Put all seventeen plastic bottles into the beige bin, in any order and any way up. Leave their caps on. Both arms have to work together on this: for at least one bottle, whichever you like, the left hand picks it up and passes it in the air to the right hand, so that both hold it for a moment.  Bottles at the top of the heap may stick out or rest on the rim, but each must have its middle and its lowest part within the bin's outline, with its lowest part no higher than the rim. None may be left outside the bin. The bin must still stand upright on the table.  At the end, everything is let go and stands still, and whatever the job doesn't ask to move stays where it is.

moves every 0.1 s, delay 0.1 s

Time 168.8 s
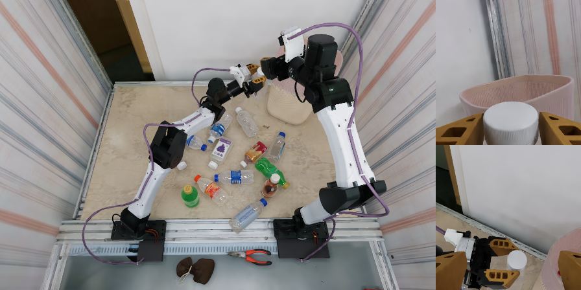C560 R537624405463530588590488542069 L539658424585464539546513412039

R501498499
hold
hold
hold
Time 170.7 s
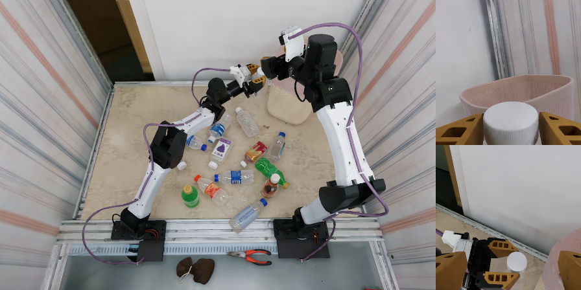C560 R537626408463529588590487542069 L539658424585464539546513412039

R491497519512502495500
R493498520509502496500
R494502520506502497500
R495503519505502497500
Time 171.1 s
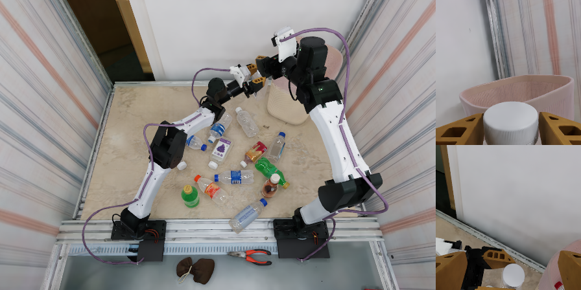C560 R534627412463525590589482541069 L539658424585464539546513412039

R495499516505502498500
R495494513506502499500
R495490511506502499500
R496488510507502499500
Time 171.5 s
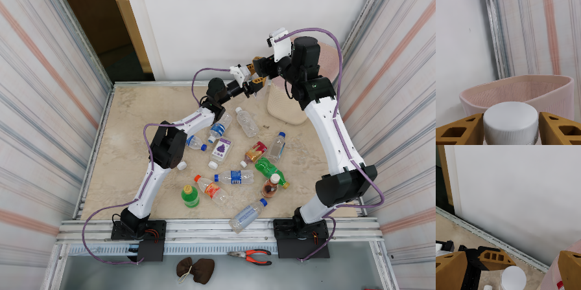C560 R533631416464527589589482542069 L539658424585464539546513412039

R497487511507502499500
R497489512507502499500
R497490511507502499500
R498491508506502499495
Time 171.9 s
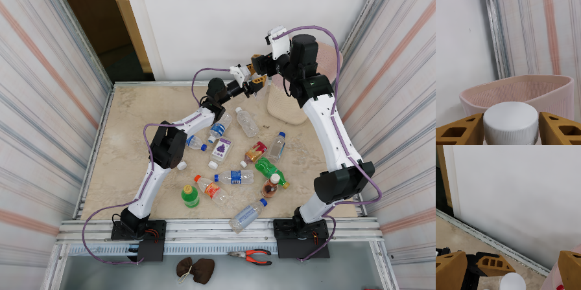C560 R532631418464526590589481541069 L539658424585464539546513412039

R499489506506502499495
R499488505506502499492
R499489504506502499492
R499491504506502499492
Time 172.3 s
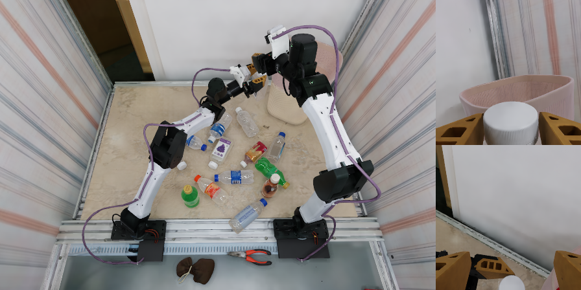C560 R532630419464526590589481541061 L539658424585464539546513412039

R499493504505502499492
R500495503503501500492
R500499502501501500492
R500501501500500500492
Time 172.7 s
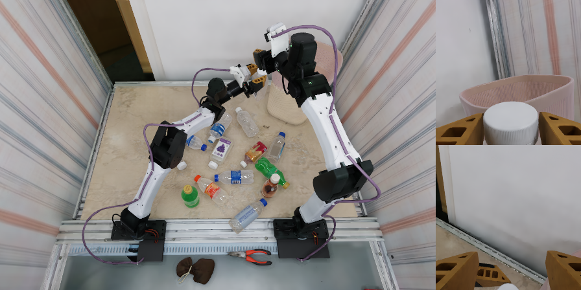C560 R532628420466521591590479539047 L539658424585464539546513412039

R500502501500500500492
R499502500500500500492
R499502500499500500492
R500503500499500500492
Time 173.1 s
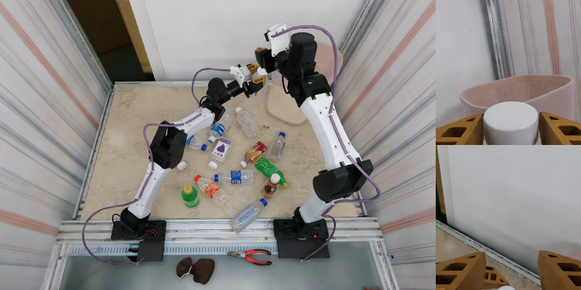C560 R532627420466521592590478538037 L539658424585464539546513412039

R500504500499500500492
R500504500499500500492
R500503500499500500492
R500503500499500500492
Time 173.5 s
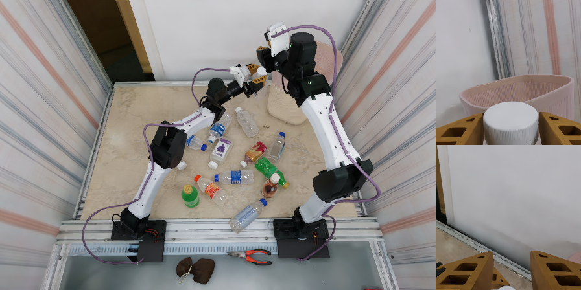C560 R532627420466521592590478538025 L539658424585464539546513412039

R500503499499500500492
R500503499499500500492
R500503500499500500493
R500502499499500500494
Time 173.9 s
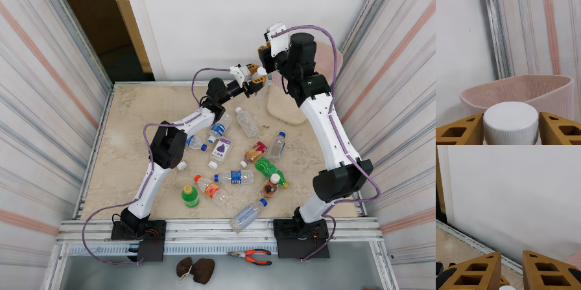C560 R532628420466521592590478538013 L539658424585464539546513412039

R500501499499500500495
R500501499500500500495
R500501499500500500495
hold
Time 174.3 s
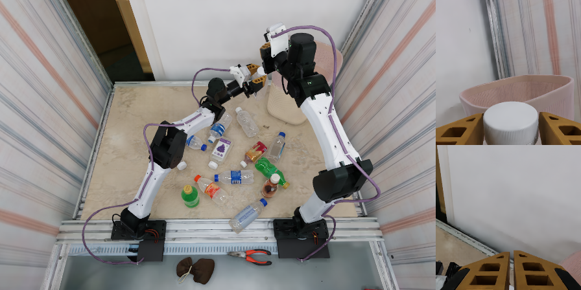C560 R532628420466522592590478538000 L539658424585464539546513412039

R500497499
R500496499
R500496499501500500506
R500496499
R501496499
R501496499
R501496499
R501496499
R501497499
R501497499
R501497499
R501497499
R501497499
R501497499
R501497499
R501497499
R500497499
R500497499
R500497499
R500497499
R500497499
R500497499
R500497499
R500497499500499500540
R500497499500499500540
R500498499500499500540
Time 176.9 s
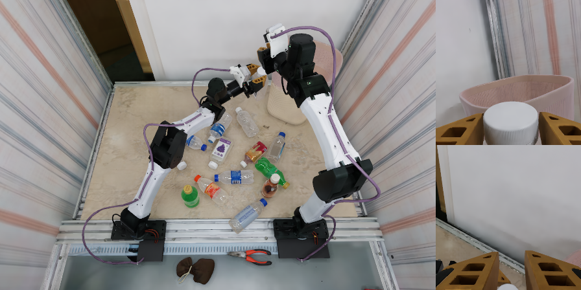C560 R532627420466521592590478538039 L539658424585464539546513412039

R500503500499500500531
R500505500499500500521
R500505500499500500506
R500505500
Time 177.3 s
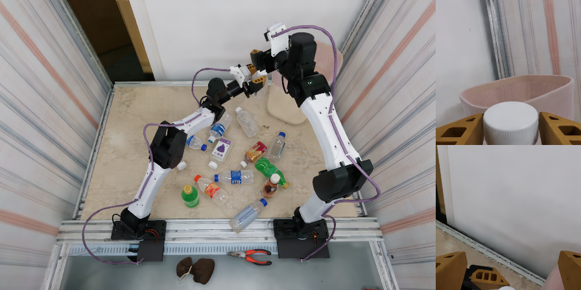C560 R532627420466521592590478538069 L539658424585464539546513412039

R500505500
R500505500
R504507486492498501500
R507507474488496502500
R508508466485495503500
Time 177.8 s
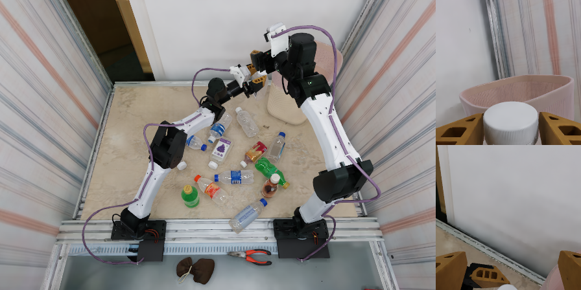C560 R532628418466524591589479539069 L539658424585464539546513412039

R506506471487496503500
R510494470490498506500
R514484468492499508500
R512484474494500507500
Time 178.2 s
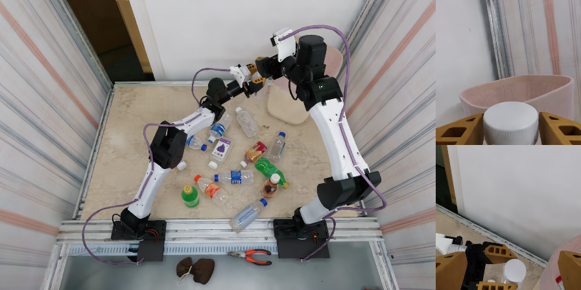C560 R535627411464529589589484542069 L539658424585464539546513412039

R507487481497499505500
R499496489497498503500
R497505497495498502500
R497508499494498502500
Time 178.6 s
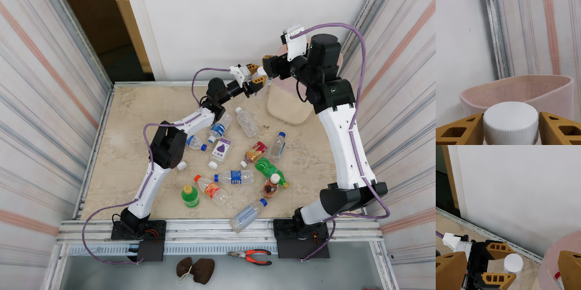C560 R538621405464527589590487541069 L539658424585464539546513412039

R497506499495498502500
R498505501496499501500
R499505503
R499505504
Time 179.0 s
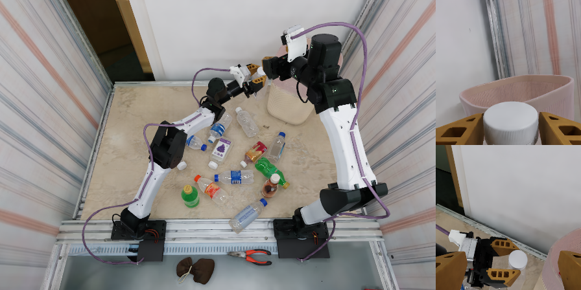C560 R538621404462529588590490542069 L539658424585464539546513412039

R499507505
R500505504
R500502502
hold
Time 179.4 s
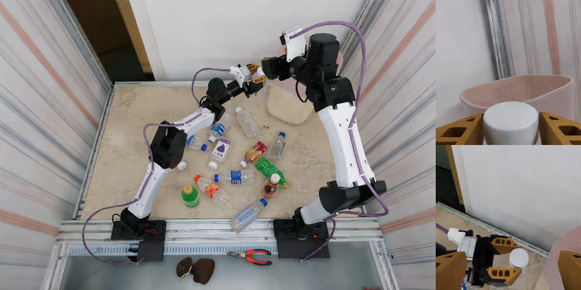C560 R538623405462531587590490543069 L539658424585464539546513412039

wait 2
R500497499508496499500 L501507503494501501500
R499494499516492498500 L503514505487502503500
R503503495521490495506 L504519507482503503500
R505500489527488492506 L504520507478504503500
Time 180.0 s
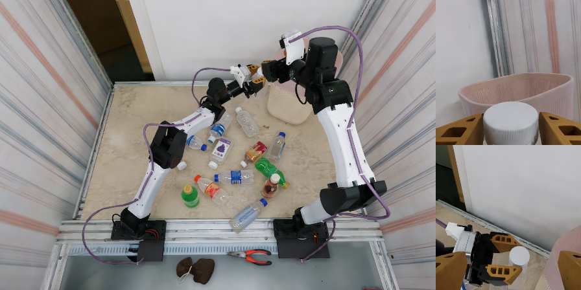C560 R538629406460531586589490545070 L539660424585466540545510411039

R507500483531487490506 L504519506475505502500
R507500482534486488500 L504517505472506502500
R503491486528489491500 L503509502479505501500
R502494486528489490500 L503505500479506500500
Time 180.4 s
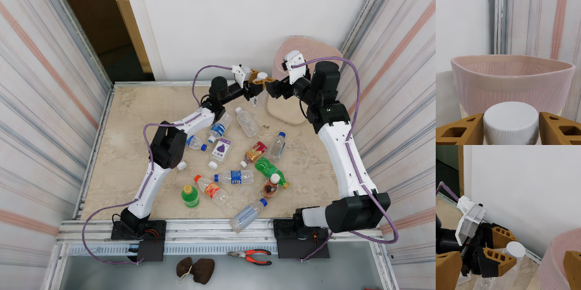C560 R542640403454521586583476551077 L540668426587479544543491410039

R503499484529488488500 L502504499478506499500
R503501484524491490500 L501499499483505498500
R503504483525490489506 L500500499482505498500
R503506482527489488506 L500501499480505499500
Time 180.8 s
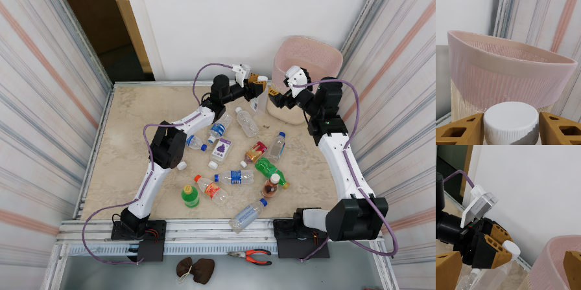C560 R545646400448512584576462552078 L541672427589488544540473412039

R503504482523491490500 L499499499483505499500
R504507481524491489500 L498501499481505499500
R503508479527489487500 L497504500478505499500
R503506481523491489500 L497501500483504499500
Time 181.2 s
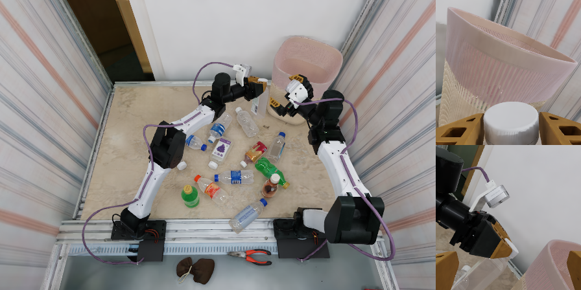C560 R548655397441503581567446551083 L542675427590497543537456418039

R502509480524490488506 L497503499481504498500
R501511477526489487506 L497508498478505499500
R504524475527489485505 L497511497474505499500
R503529474527489484500 L497511497473505499500
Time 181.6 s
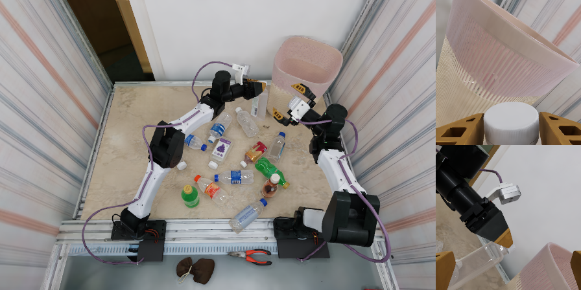C560 R550661392436497577559434547088 L541677426591503542536443426039

R497530474527488484500 L496515497471505499500
R493530473526489484500 L496519496470505499500
R487531474524490485500 L497522495470505500500
R485531475523492486500 L497525495470505500500
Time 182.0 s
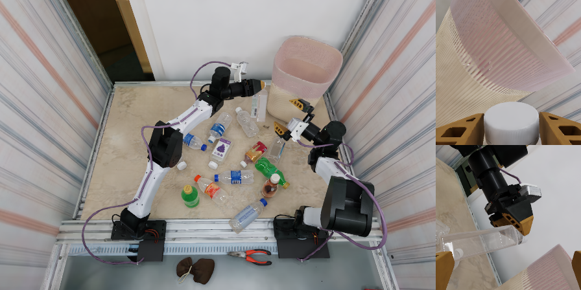C560 R551674386428492569546420539090 L540679426592511538533426441039

R487522480519494489500 L498522495476504500500
R480520486514494491500 L497521494476504500500
R473518490511494493500 L497519494477504500500
R471521492507495494500 L497516495479504500500
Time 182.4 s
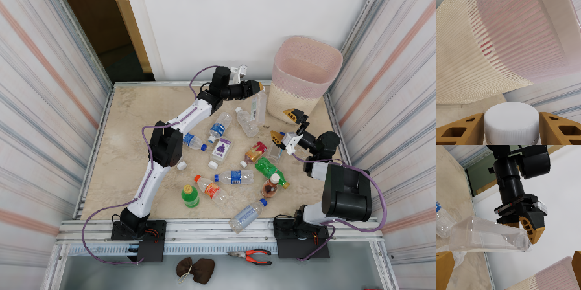C560 R547682382422490562536412530090 L540684424593519532532415459039

R482517494504498496500 L497517494477504500500
R494508497504501497500 L496520493474504500500
R500504499504503498500 L496521491471504500500
R500504499502503499500 L496523489470504500500
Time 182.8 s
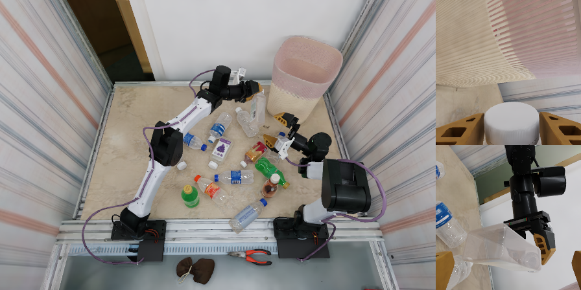C560 R541685380418491556530409529090 L539687423593525527531408476039

R500505499501503500500 L496523488469504500500
R500505499501503500500 L497521488471503500500
R500505500 L498517490476503500500
R500503500 L498515491479503500500
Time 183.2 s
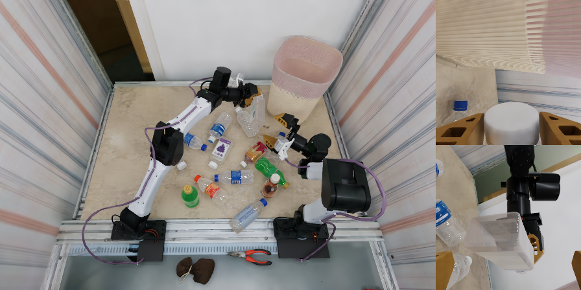C560 R541686380419490557530409528090 L539692420593531519532405500039

L498513491481503500500
L498513491481503500500
L498513492483503500500
L499512495483502499500
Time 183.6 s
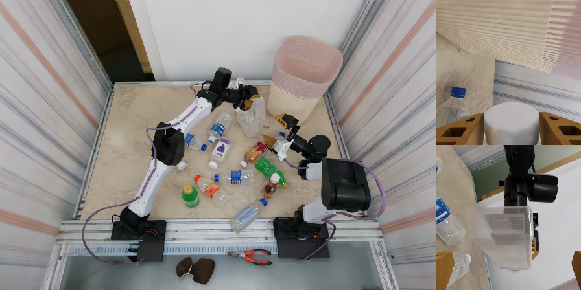C560 R542687380420490559531409526090 L539694418593534514532406514039

L499511498483501499500
L499509499486501499500
L498507498490501499500
L497506497493501499500
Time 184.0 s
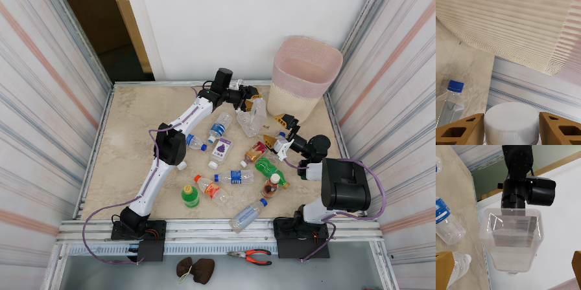C560 R542687380420490559531409526090 L540696418593534511531408524039

L497505496494502499500
L497505497495502499500
L497501497497502499500
L497502498498502499500
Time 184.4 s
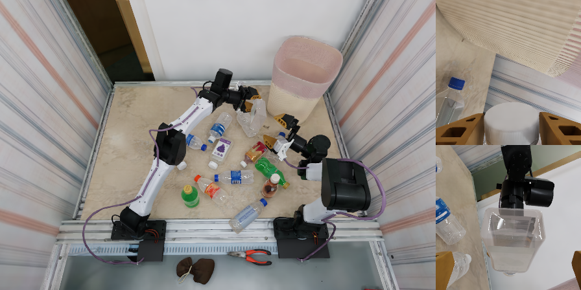C560 R542687380420490559531409526090 L540697418593535510531409528039

L498502498
L499501499
hold
hold
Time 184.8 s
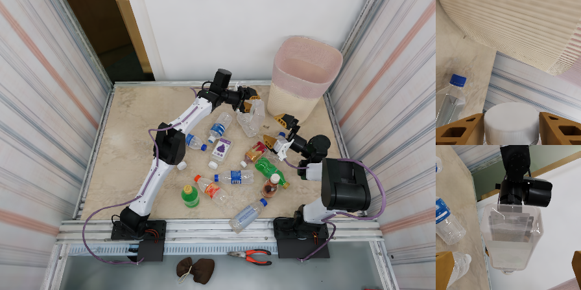C560 R542687380420490559531409526090 L539698417594535508531410529039

hold
hold
R494503511495503500500
R489506521492506500500
R490506523492507500500
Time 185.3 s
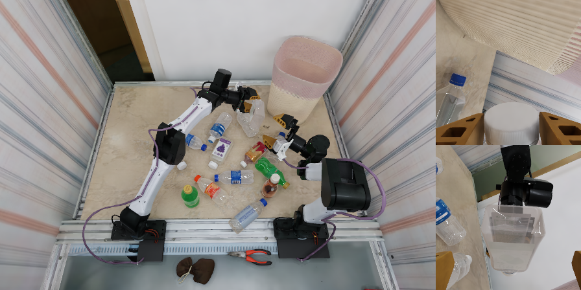C560 R540687380419491559531409528090 L539698417594534508531410529039

R492500525496507499500
R493497524498506499500
R492496521499504499500
R492496519500504499500
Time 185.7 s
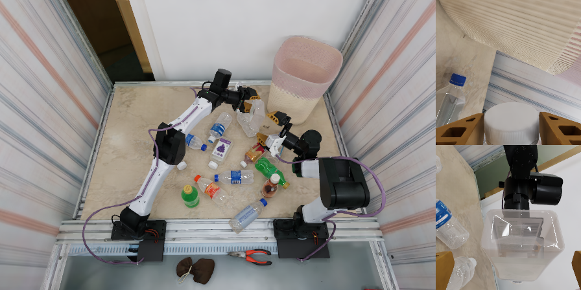C560 R535688385421494561531410531090 L539698417594534508531410529039

R494496517500503499500
R494496515
R496495514
R496495513
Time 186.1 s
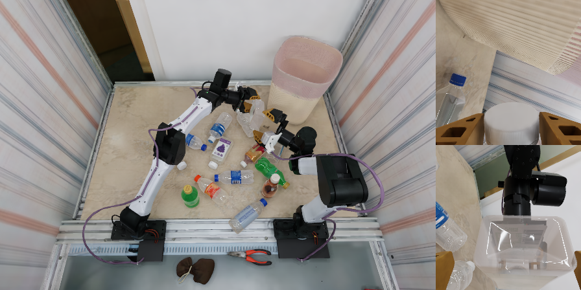C560 R532688387421494562531410531090 L539698417594534508531410529039

R495495512500501499500
R494495512
R494495511
R497496510501501500495
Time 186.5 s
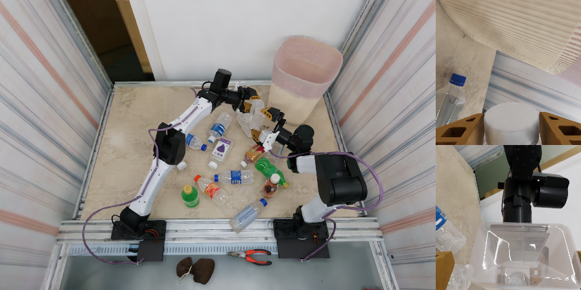C560 R530688389421494561531410532090 L539698417594534508531410529039

R500496509501501500495
R501495509501501500492
R501492508502501500492
R502493507502501500492
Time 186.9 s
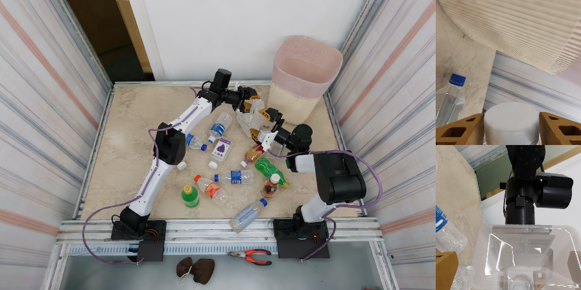C560 R529689389421495561531410532082 L539697417594534508531409529039

R501496505501501500492
R502498504500501500492
R502499503500501499492
R501501502499501499492
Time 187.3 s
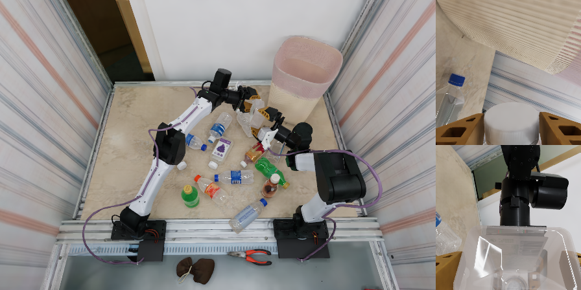C560 R529687391421494561531410530070 L539697417594534508531409529039

R500502500499500499492
R500503500498500500492
R501503499498500500492
R500503499498500500492
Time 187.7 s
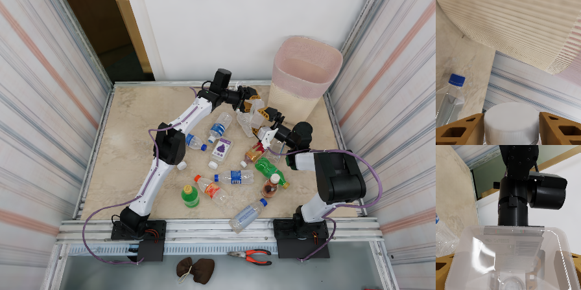C560 R529687391421493561531410530062 L539697417594534508531409529039

R500503499498500500495
R500502499499500500506
R500502499
R500502499
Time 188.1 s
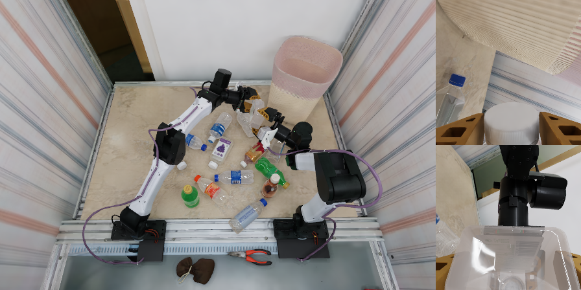C560 R529687391421494561531410530062 L539697417594534508531409529039

R500502499
R501502499
R501502499
R500502499
R500502499
R500502499
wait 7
L500500500500500500526
L499499500500500500525
L499499500500500500515
R500493502 L498499500
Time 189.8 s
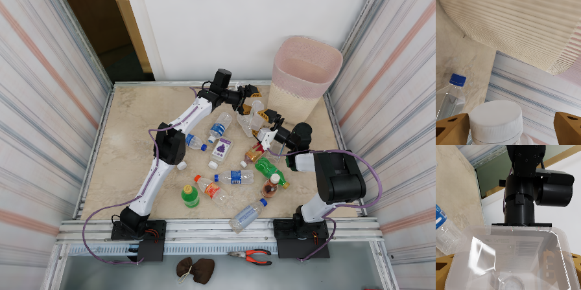C560 R529689390421496562530411533062 L539698417594534508531410529063

R500493502 L486495499
R500493502 L474491498
R500489505499502501500 L461488493498500503500
R502486509495504502500 L453473491500500503500
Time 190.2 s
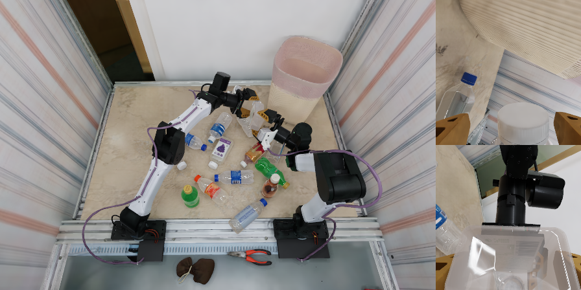C560 R529690390421497562530411534062 L535703417592538507534412534063

R503481511496505503500 L456467489501500503500
R503469512497505504500 L458474480499500507505
R502463511498505505500 L461486472497500511505
R501460511499504505500 L461497468494499515500
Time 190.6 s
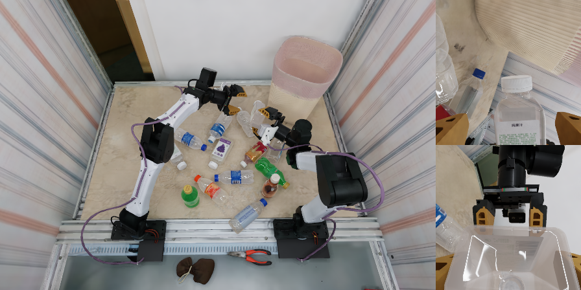C560 R531688393425500566534415539062 L522698416590543510537414535067

R501454511498505506500 L459501467494497517500
R500450512496505507500 L455502467495496519500
R500453510497505506500 L460501471496496517500
R500451509497505507500 L462499471497497517508
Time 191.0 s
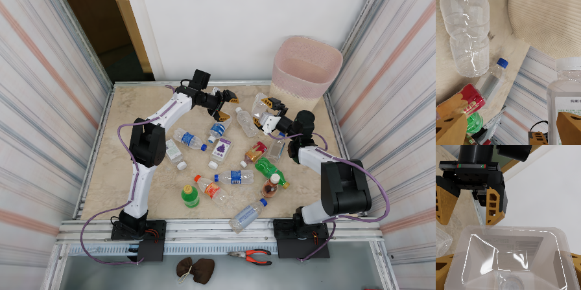C560 R531675398429498570542419541062 L510698407581558510550423540068

R501452509496505507500 L463501470497497517508
R501451509496505507500 L463503469496497517505
R502445509497505507500 L462502469495497518505
R503444508497505508500 L461502469495497518505
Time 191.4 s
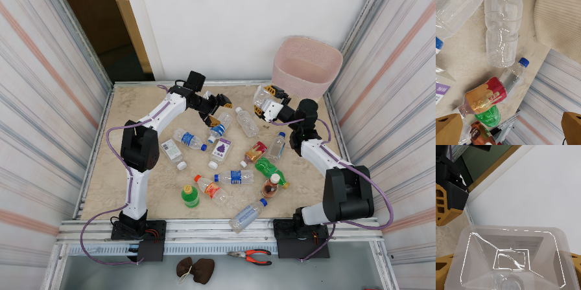C560 R532666402432499574548423543062 L503699401573568511558430542076

R503445507498505508500 L462502468495497517500
R503444505500504508500 L462503466494497517505
R503443503503503508500 L463503466495497517500
R503439502505502508500 L462503466495497518500
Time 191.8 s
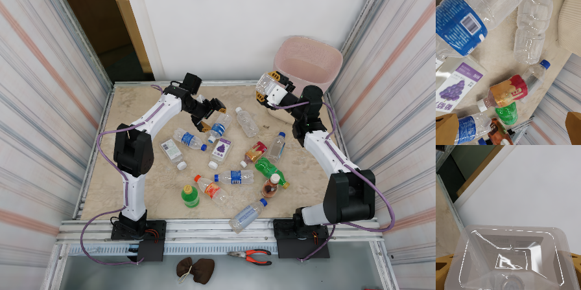C560 R533653406436498577555429543062 L495700395562578512566440545083

R503451500505501506500 L469502472495497514500
R502465498505501504500 L466503469494497516500
R501481497503500502500 L462505464494497518500
R501485497503500501500 L465504466494497516500
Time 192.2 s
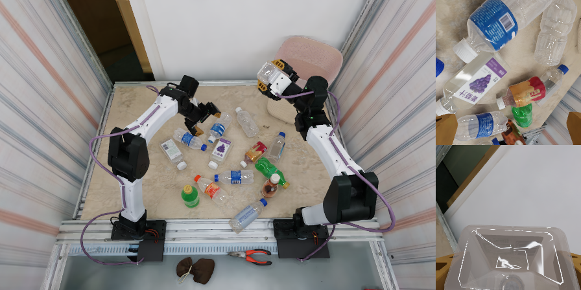C560 R534642407437493578559431542062 L487701389550586512573451549084

R501484497504500501500 L462503463494497518508
R500483496505500500500 L460503461493497520508
R500483496505500500500 L465504464493498517505
R500485496504500500500 L462505461493497519500
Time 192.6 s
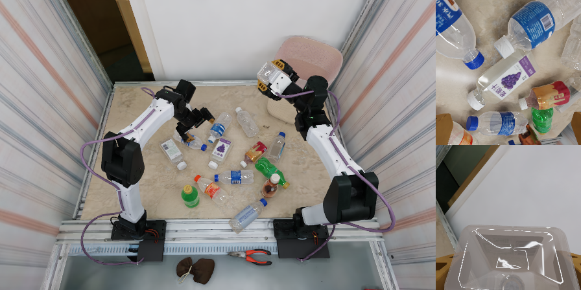C560 R534642407437493578560431542062 L479702383538592511576461552091

R501489497503500500500 L459506459493497521500
R501492497 L465505463493497518500
R500495497 L464505461493497519500
R500497498 L463507459493496521500
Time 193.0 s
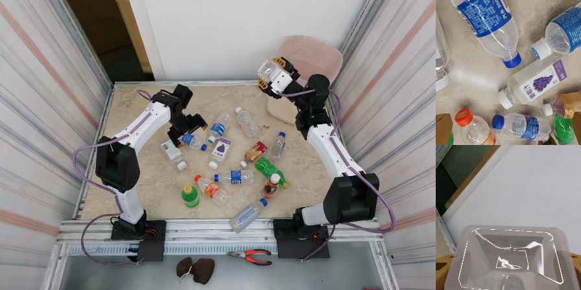C560 R534639407437491578560431540062 L471703377524596510580474555092

L468506462492497518500
L468506463493496517500
L469507466495495517500
L470507466495495516500
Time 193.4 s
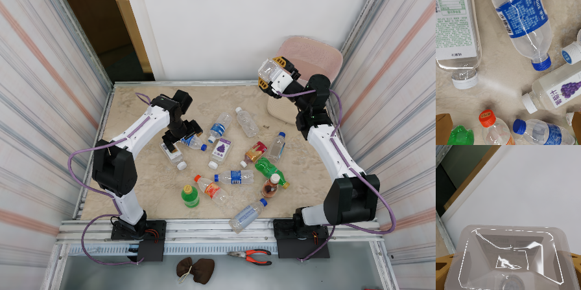C560 R534638406437490577560430540062 L464706371511599508581486556092

L476508470495496513500
L481509474495497510500
L483511476495497508500
L487509479496497507500
